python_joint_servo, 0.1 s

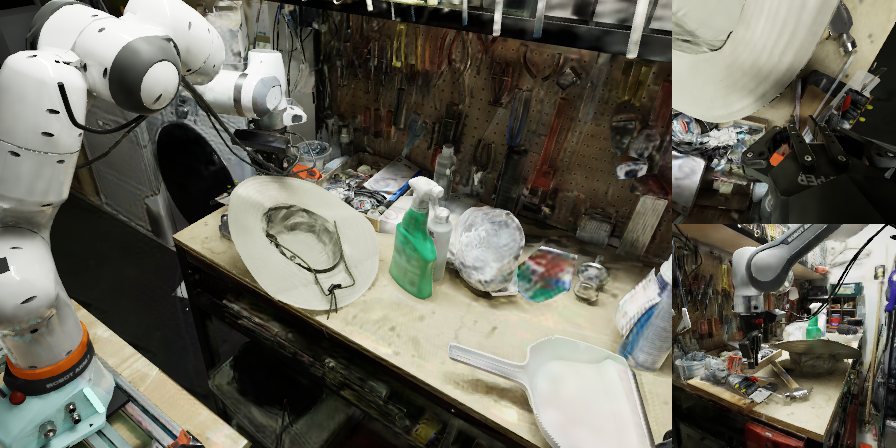R joints -19 26 30 -104 -17 127 0, 633 85 69, -2 -1 -100, -31 95 0, 28. Camera -127 -695 693, 65 49 -58, 60 -80 0
arm.servo_j([-0.335, 0.461, 0.523, -1.818, -0.303, 2.212, 0.003])
arm.gripper.move(0.028)

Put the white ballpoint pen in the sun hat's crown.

arm.servo_j([-0.316, 0.486, 0.504, -1.809, -0.314, 2.242, -0.010])
